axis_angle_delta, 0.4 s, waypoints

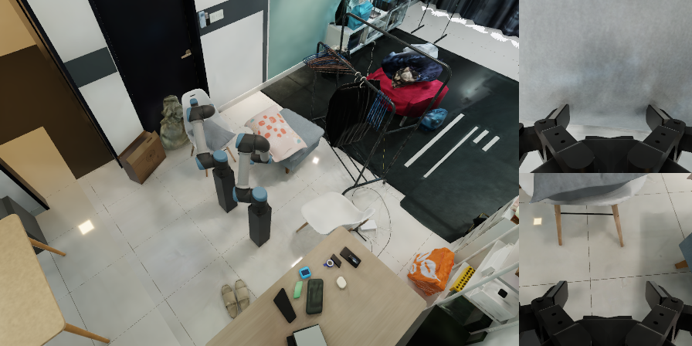R 290 312 588, 5 58 -82, 100 -9 0, 85. L 232 972 510, 1 -9 -100, -98 -19 0, 85. Camera -817 -1176 2728, 39 45 -80, 75 -66 0

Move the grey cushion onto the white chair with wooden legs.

right position: 0.1 2.2 -1.5; rotation: -0.83 -0.12 0.54 0.4
left position: 0.3 -2.0 0.1; rotation: -0.21 -0.60 0.78 0.3; gripper: 8.5
